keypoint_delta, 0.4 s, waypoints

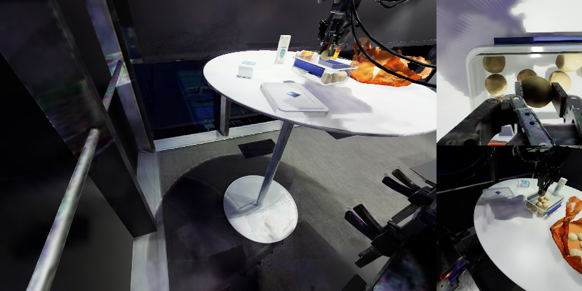R 408 125 715, 0 100 -1, -35 1 94, 37. Camera 226, 3 64 77, 100 -4 0

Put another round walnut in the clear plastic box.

R500530493487500537511499468
